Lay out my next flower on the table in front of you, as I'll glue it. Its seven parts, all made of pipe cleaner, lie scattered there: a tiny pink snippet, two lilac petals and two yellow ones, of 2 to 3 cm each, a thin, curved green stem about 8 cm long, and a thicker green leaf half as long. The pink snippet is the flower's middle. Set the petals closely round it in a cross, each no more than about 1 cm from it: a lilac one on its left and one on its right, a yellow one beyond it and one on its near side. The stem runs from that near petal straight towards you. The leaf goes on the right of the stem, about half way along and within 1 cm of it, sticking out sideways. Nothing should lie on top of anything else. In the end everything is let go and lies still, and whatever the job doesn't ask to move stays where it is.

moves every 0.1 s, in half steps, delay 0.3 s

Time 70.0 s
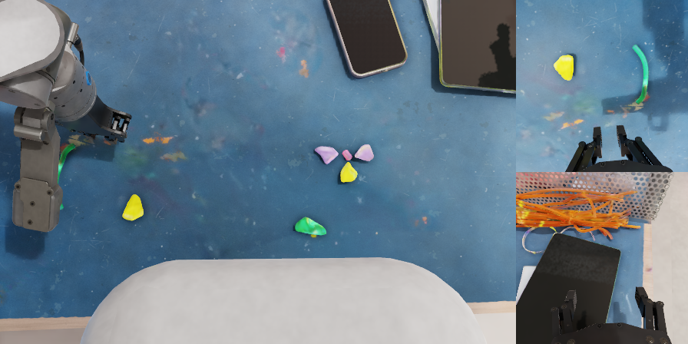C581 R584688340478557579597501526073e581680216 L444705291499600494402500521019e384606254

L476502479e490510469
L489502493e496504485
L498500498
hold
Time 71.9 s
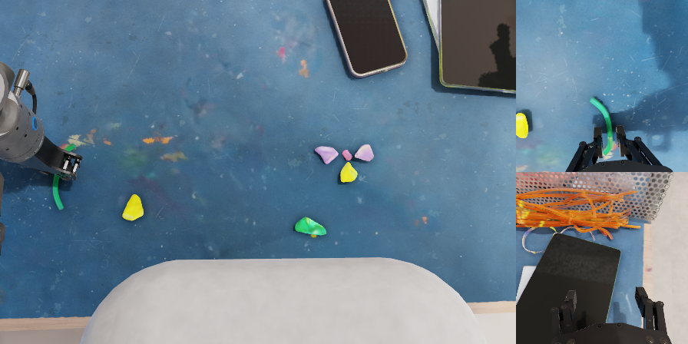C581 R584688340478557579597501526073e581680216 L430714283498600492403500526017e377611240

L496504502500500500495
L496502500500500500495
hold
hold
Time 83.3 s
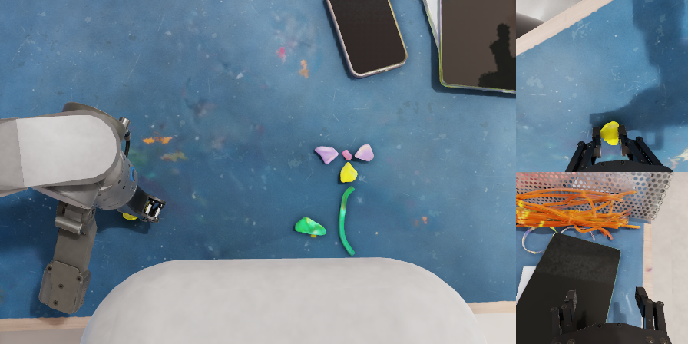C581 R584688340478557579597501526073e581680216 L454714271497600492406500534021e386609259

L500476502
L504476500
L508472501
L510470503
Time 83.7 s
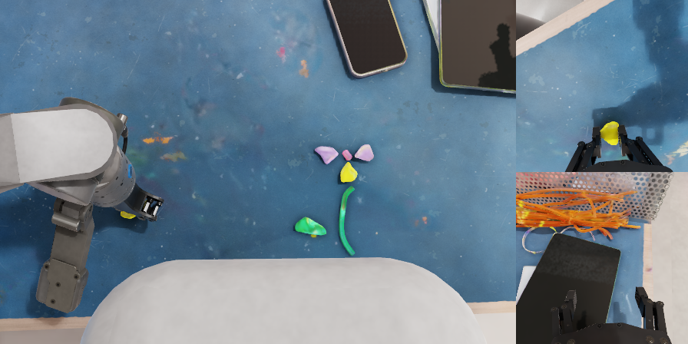C581 R584688340478557579597501526073e581680216 L454711271497600491406500533021e386608258

L508476503
L504486500
L502494498
hold
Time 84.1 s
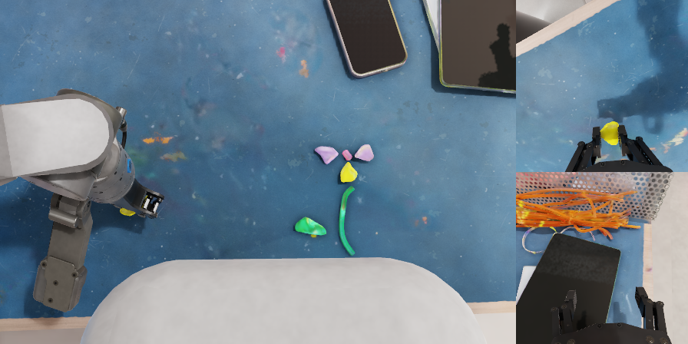C581 R584688340478557579597501526073e581680216 L455706272497600491406500533021e386606258

hold
hold
hold
hold
hold
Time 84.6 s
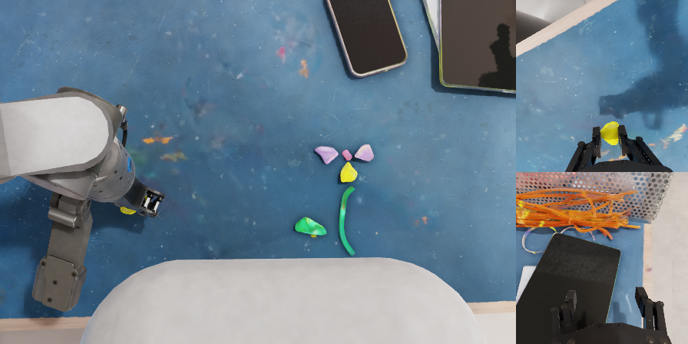C581 R584688340478557579597501526073e581680216 L455705272497600492406500533021e386606258

L504502504e505498507
L510504517500494502500e515496524
L522506539502488504500e533494544
L536508557503484506500e549492562
L553510567502480504500e568492574
L572510573504478504500e583494578
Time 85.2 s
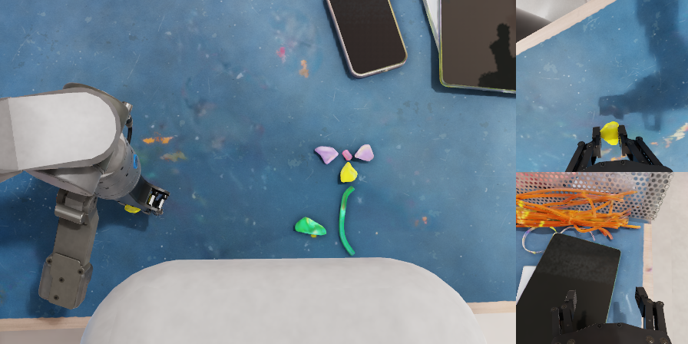C581 R584688340478557579597501526073e581680216 L457705273497600491405500531021e389605261

L592508575506476503500e599498580
L613506568504476500500e612500576
L628504557502474498500e619504566
L638502542502476498500e622508555
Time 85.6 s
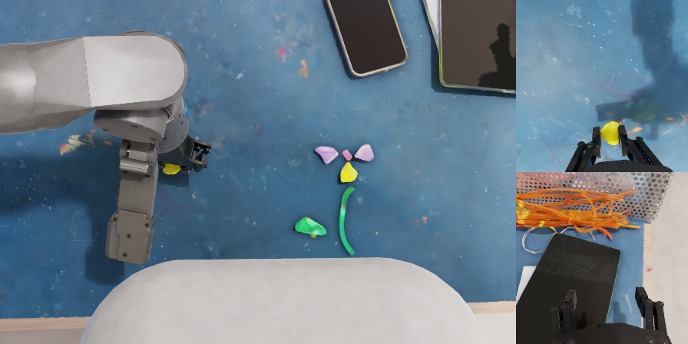C581 R584688340478557579597501526073e581680216 L469707286495600492401496517021e403603275

L638500526502478496500e618510540
L630498511500480496500e605510529
L610496503498482496500e589510517
L585496498498486496500e567508510
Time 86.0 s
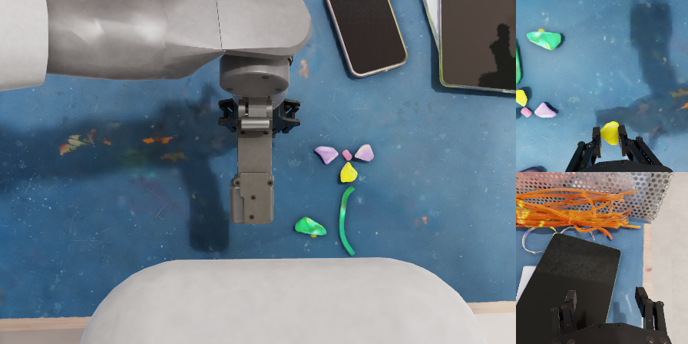C581 R584688340478557579597501526073e581680216 L495707295497600492400497499021e425604287

L553498498500492498500e540506505
L522500501e518504502
L506502503
L500502504
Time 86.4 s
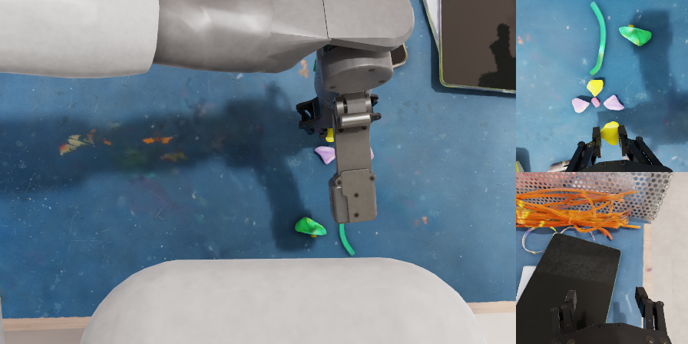C581 R584688340478557579597501526073e581680216 L515706294501600491401500488021e441605291

L500502504
hold
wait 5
L506512501
L510522501
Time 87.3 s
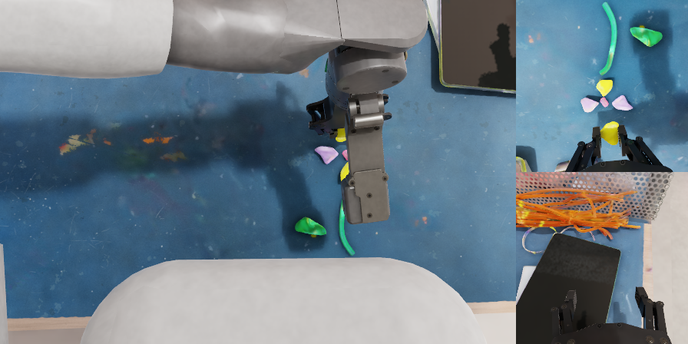C581 R584688340478557579597501526073e581680216 L517706295501600491401500487021e444606291

L510522499
L504522500
L502522500
L500518500e508498499
L500512498e508496499
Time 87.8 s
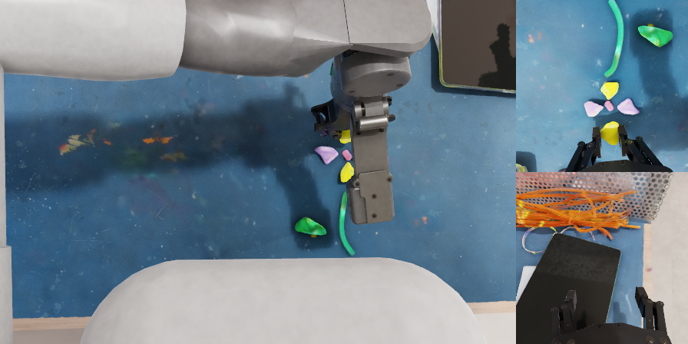C581 R584688340478557579597501526073e581680216 L518710295501600491401500487021e446608291

L498508502
L500504502500500500514
L500502500500500500506
hold
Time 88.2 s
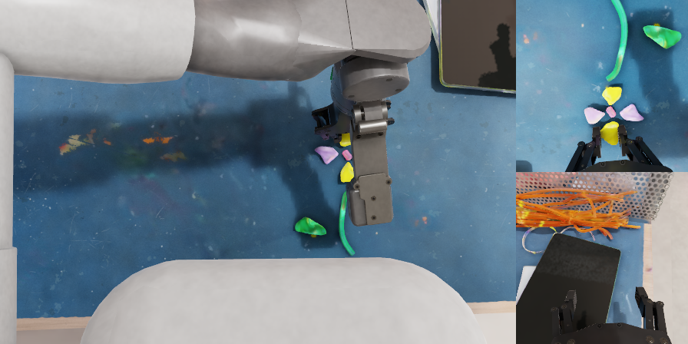C581 R584688340478557579597501526073e581680216 L518713295501600491401500487021e447609292

hold
hold
hold
hold
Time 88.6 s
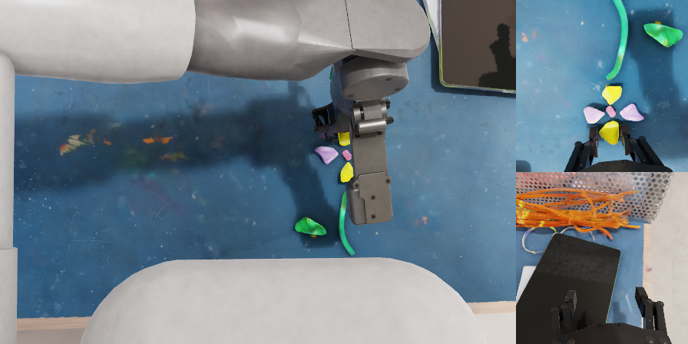C581 R584688340478557579597501526073e581680216 L518713295501600491401500487028e447609292

L500488498
L500476498
L502470500
L500470500
L498470496
L497468494
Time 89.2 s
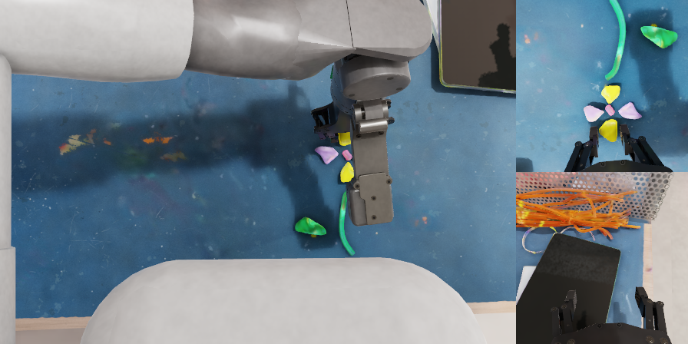C581 R584688340478557579597501526073e581680216 L518711295501600491401500487027e447607291

L498478496
L500488498e502482498
L500496498e504486498
hold
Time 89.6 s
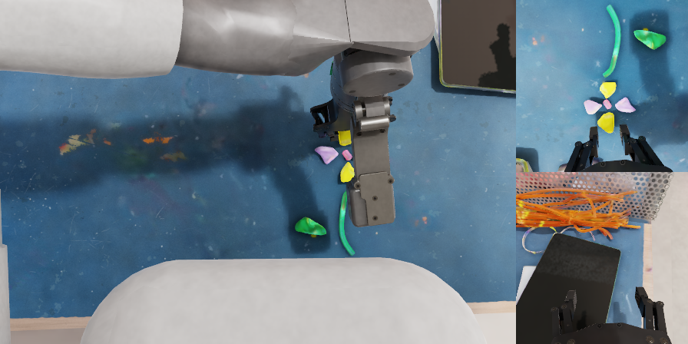C581 R584688340478557579597501526073e581680216 L518706294501600491401500487027e445604291

hold
hold
hold
hold
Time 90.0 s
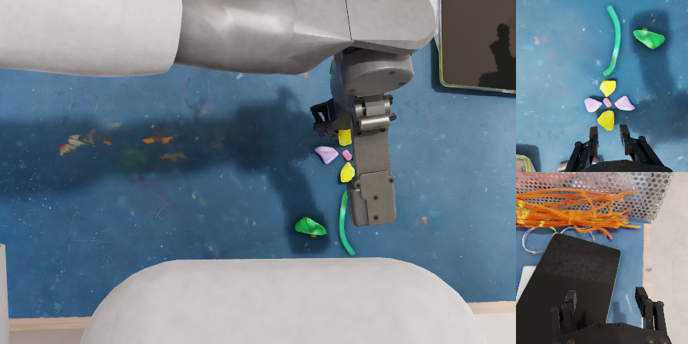C581 R584688340478557579597501526073e581680216 L518705294501600491401500487027e445602291

hold
L503500492498496498500e496498500
L505500474491482489500e482494498
L507500457484464482500e464488496
L500498452482448480500e451484492
L489496454484436482500e443480489
L472498464485432488500e439480487
L457500475488434497500e441482485
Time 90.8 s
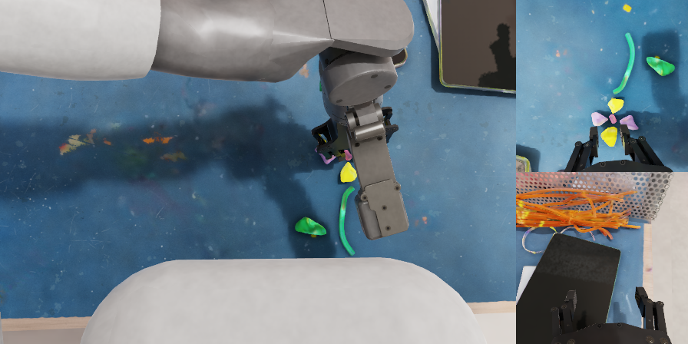C581 R584688340478557579597501526073e581680216 L520705287513598484405508468027e441601290

L446504483494444503500e448484484
L447504488497458506500e457488485
L461504491499474506500e473492491
L480502496500490502500e489496495
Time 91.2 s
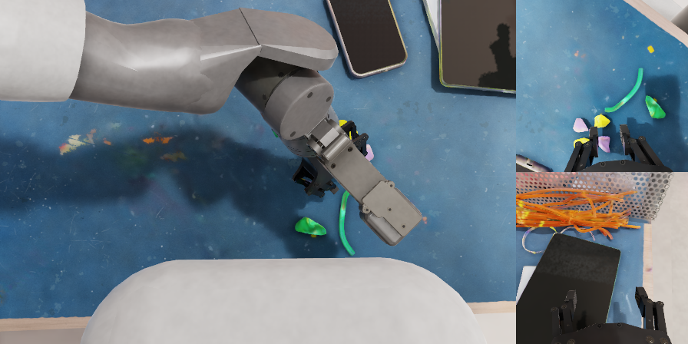C581 R584688340478557579597501526073e581680216 L515704280528595485432509428027e430597288

L494500499
hold
hold
hold
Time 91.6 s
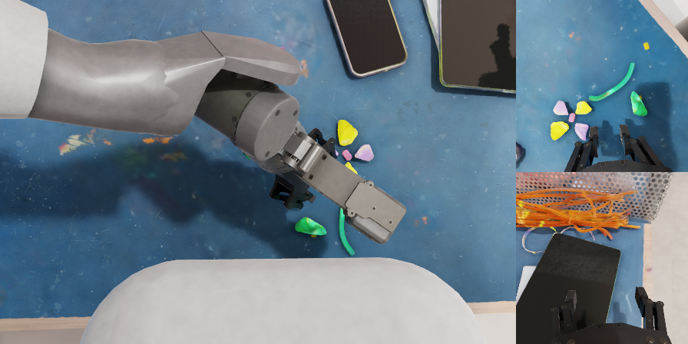C581 R584688340478557579597501526073e581680216 L509705278528595488443507418027e425596286

L502500500500496500500e502502500
L510500497498488500500e504504502
L521498490498480498500e507508505
L526498485498476498500e511510505
L520498480496472500500e513512508
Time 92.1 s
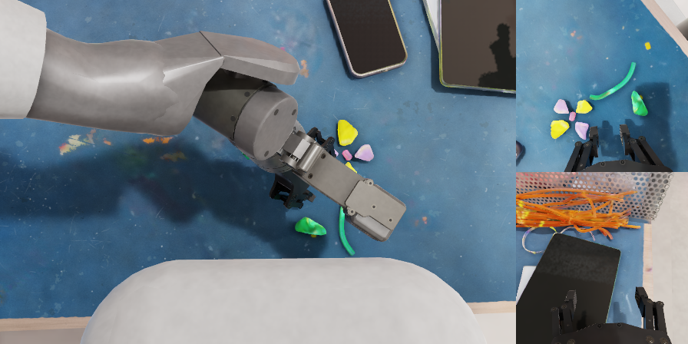C581 R584688340478557579597501526073e581680216 L509705279528595489446506416027e425596286

L513500477498470504500e513514508
L501502474499472510500e515516508
L492502469498476514500e515516508
L483502470498482514500e513514506
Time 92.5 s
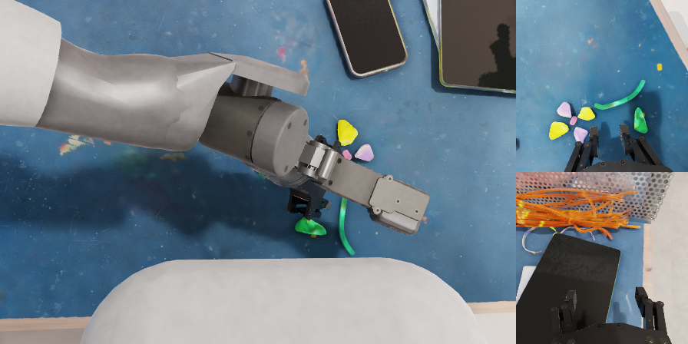C581 R584688340478557579597501526073e581680216 L513704276530595493464505407027e427598287

L481502472499488512500e511512505
L482502478499492512500e510510503
L490500485499496508500e508506503
L499498492e504504500
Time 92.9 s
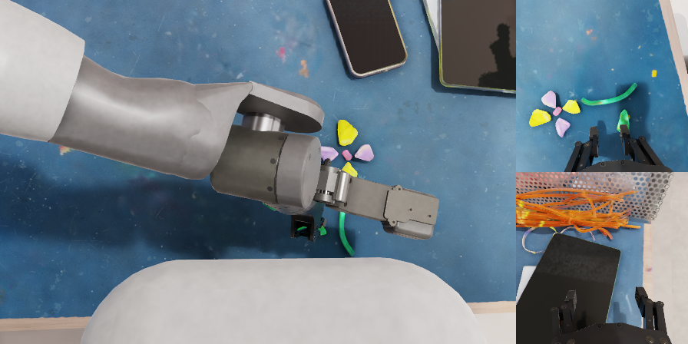C581 R584688340478557579597501526073e581680216 L510705271521598497481501402027e430600288

L502500496
hold
hold
hold
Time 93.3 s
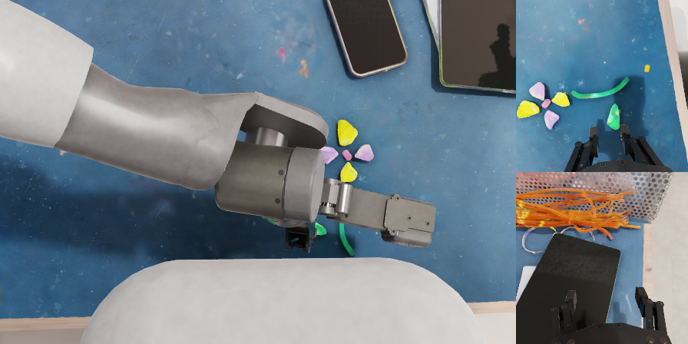C581 R584688340478557579597501526073e581680216 L508705269517599497484500401027e431601289

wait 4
L498510496500500500506
L499522492500500500506
L496528485
L495524489e520490502
L497522494e522486503
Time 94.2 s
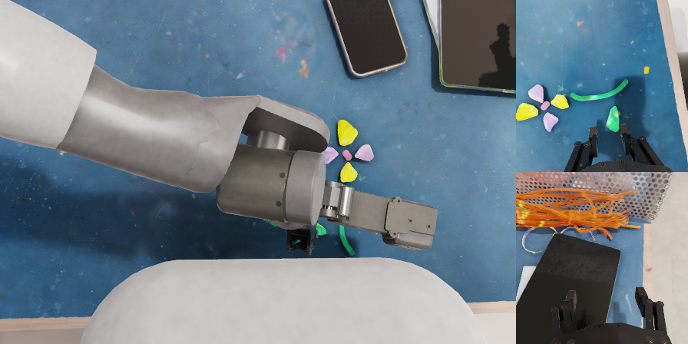C581 R584688340478557579597501526073e581680216 L508706268517598498483500401030e431602289

L496522502
L498518504
L498514502
L498512500
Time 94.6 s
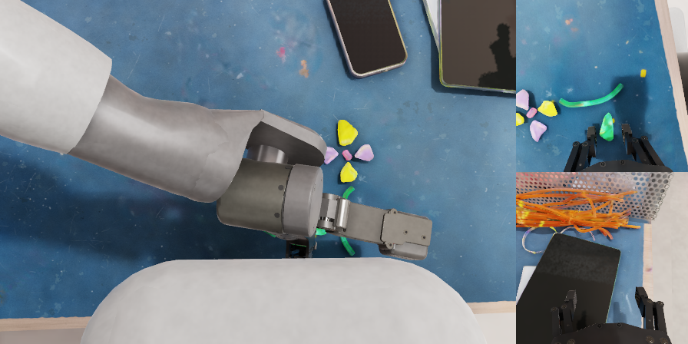C581 R584688340478557579597501526073e581680216 L508711266517598497483500401032e434602290

L498508500500500500494
L498506500500500500494
L500504500500500500488
L500502500500498500488
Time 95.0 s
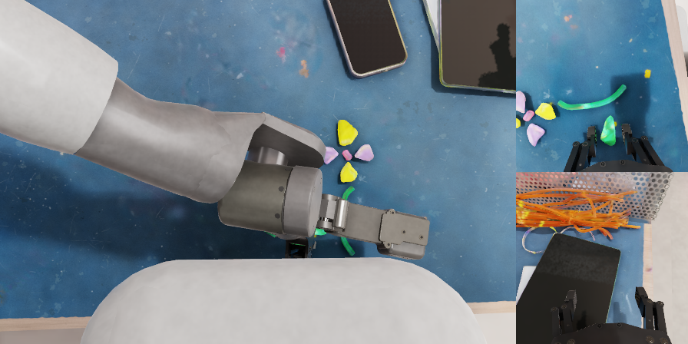C581 R584688340478557579597501526073e581680216 L508713266517598497483500401032e435604290

L500502502500498500488
L498502500498500500489
L498502502500500500491
L498500502500498500492
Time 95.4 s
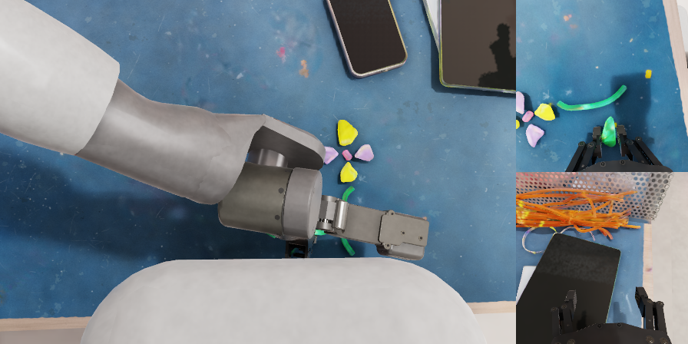C581 R584688340478557579597501526073e581680216 L508714266517598498483500401018e435604290

L500500500500500500494
L500500500500500500495
L500500500500500500495
L500500500500500500504
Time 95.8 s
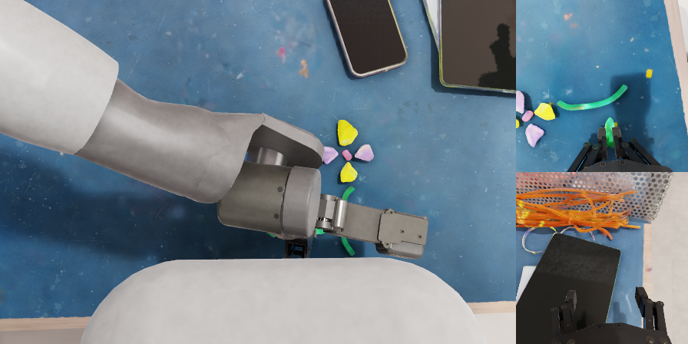C581 R584688340478557579597501526073e581680216 L508714267517598497483500401008e435604290

L500488500
L500476500
L502476500
L504476498e504472496
L506472499e507468495
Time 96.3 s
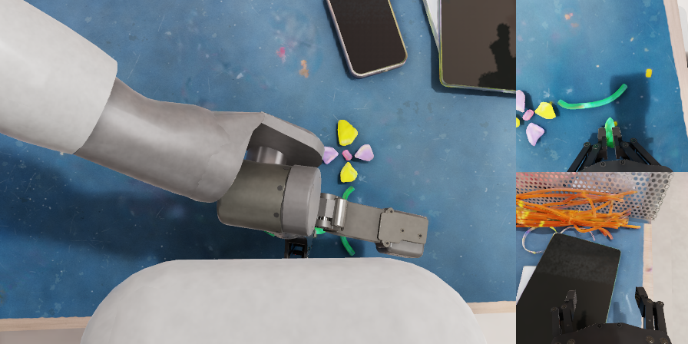C581 R584688340478557579597501526073e581680216 L508713267517598497484500401008e435603290

L508468501
L508474501
L504486498
L500496498
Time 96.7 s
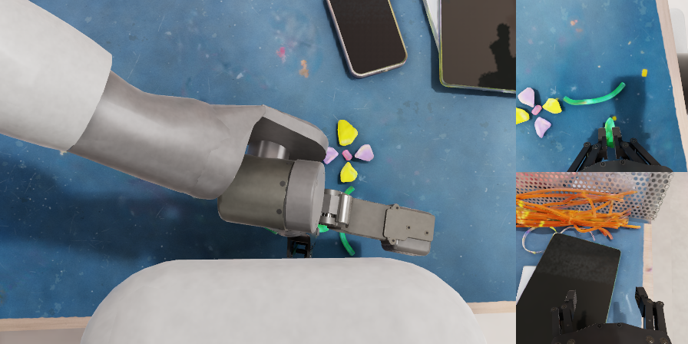C581 R584688340478557579597501526073e581680216 L508708267517598497484500401008e435599289

L498500496
L500500496
hold
hold
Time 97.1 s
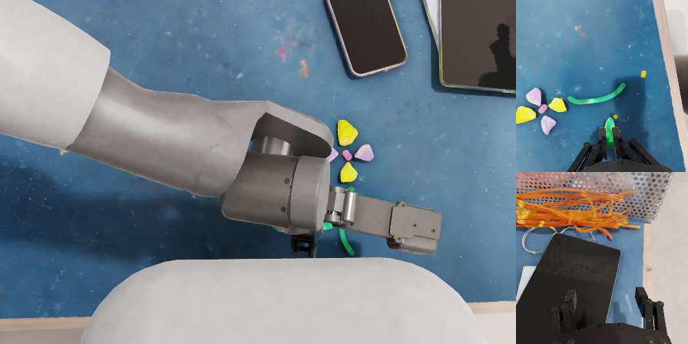C581 R584688340478557579597501526073e581680216 L509705267517598497484500401008e435597289

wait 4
L504500500500498500500e502504502
L518500504500492498500e505516505
L533502510500484496500e511532509
L545504513502478496500e517548510
L547504512500476498500e521556511
L543504507498476500500e521558509
L536504506498478502500e517554506
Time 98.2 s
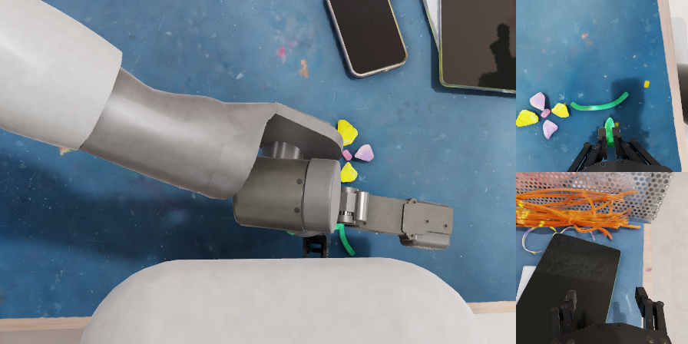C581 R584688340478557579597501526073e581680216 L513706268518598499491501400008e437601290

L528502501498482502500e516546504
L518502502498488500500e508530501
L508502503e502512500
L502502504
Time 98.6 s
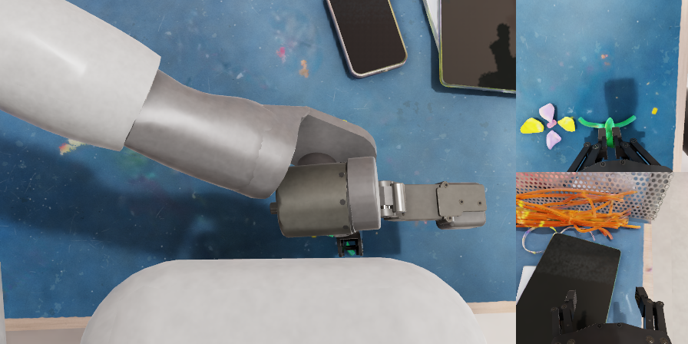C581 R584688340478557579597501526073e581680216 L520706269517598502507500400008e440611291

L502500504
L502500504
L501500506
L502500504
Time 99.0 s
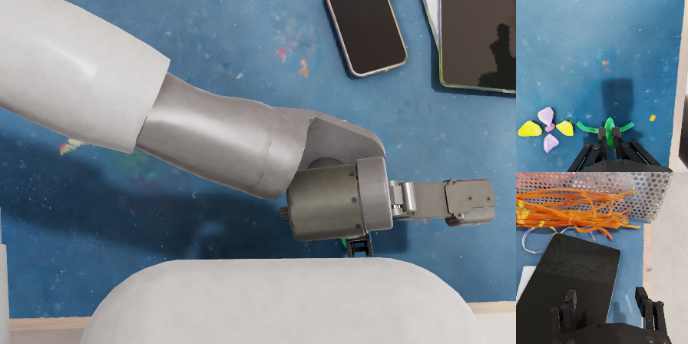C581 R584688340478557579597501526073e581680216 L522706268517598501510500400008e441614291

hold
hold
hold
L504510500
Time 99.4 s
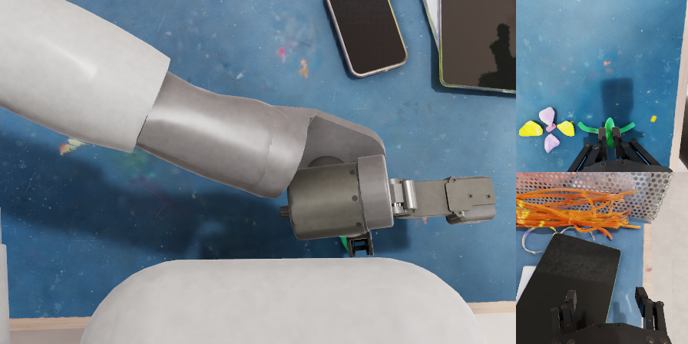C581 R584688340478557579597501526073e581680216 L522706269517598501510500401008e441614292

L510522501
L508524497
L502524496
L500524498e510504501
L498520498e508498501
L496512500
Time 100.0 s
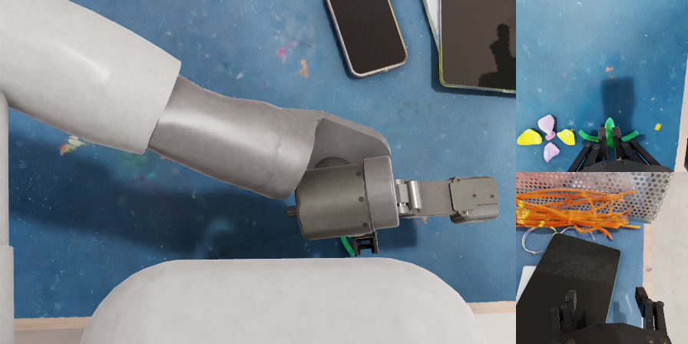C581 R584688340478557579597501526073e581680216 L524709269518598502511500401008e443616292

L498510500
L498508498500502500519
L498506498500500500519
L496502498500500502514
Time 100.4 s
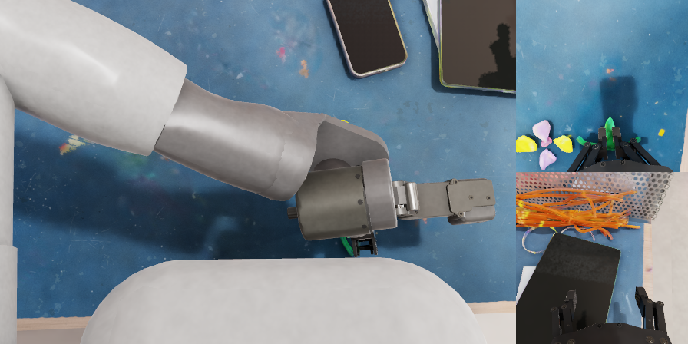C581 R584688340478557579597501526073e581680216 L524713269518598502511500401008e444617292

L496502498
hold
hold
hold
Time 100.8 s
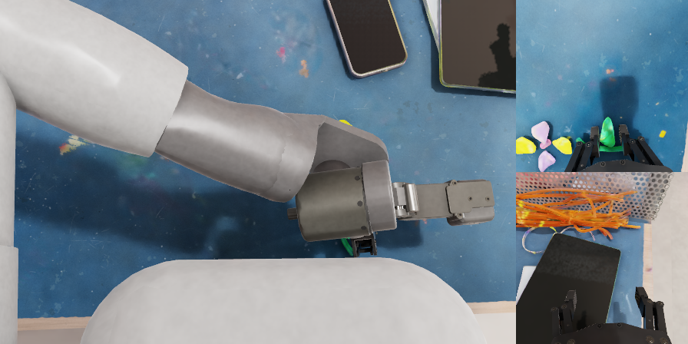C581 R584688340478557579597501526073e581680216 L524713269518598502510500401025e444617292

L500488500
L500476500
L504472500
L498472498500500498515
L494470499500500498515
L492468499500502500510
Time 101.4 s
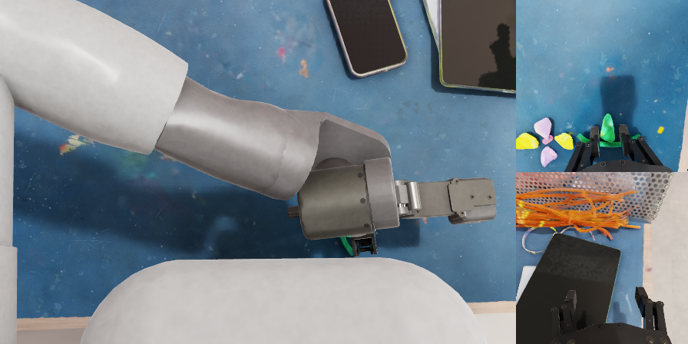C581 R584688340478557579597501526073e581680216 L523711269517599502511500401025e444615292

L496478500
L500490498
L500496496e502488500
L500496496e502488500
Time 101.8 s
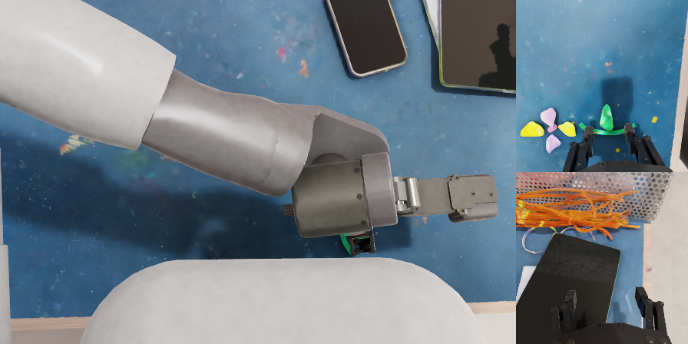C581 R584688340478557579597501526073e581680216 L522706269517599502510500401039e442612292

hold
L498500496
hold
hold
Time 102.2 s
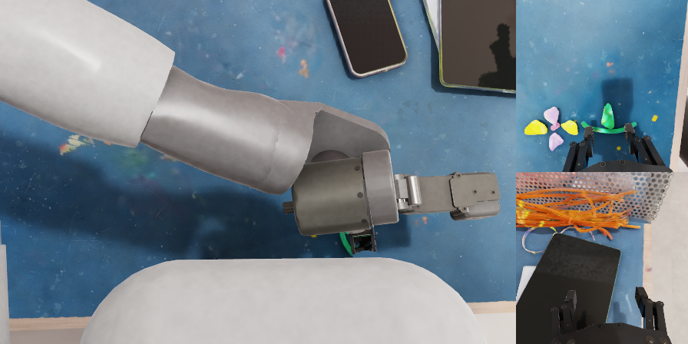C581 R584688340478557579597501526073e581680216 L522705269517599502510500401039e442610291

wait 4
L480496552502480500500e472480497
L430478665502438496500e414440482
L387446760508408487500e368412460
L419454688511438489500e411440467
L442460616509460491500e447464474
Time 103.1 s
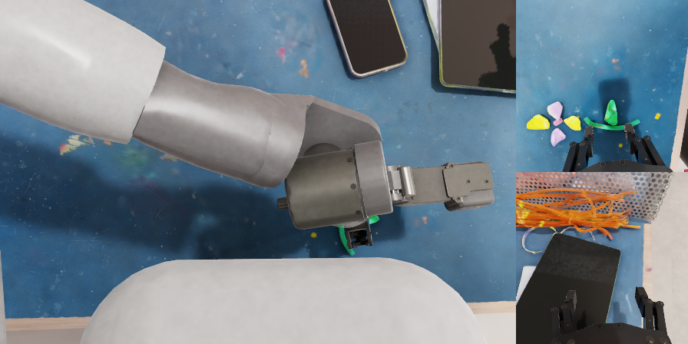C581 R584688340478557579597501526073e581680216 L519704275517598502520499402039e439607291

L474480547501480494500e475484487
L484488536502490498500
L500498504
L500498504
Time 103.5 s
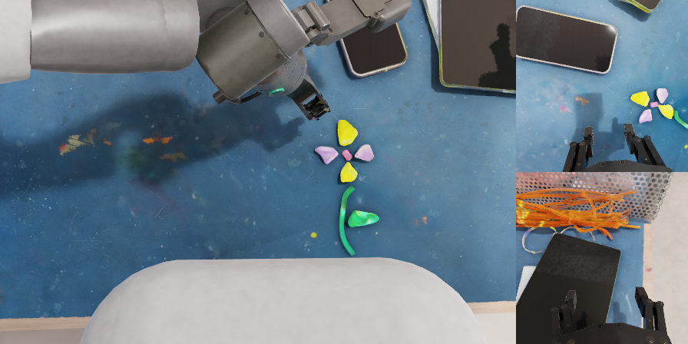C581 R584688340478557579597501526073e581680216 L505696307521597514557500418039e423597285

L500500504
hold
hold
hold
hold
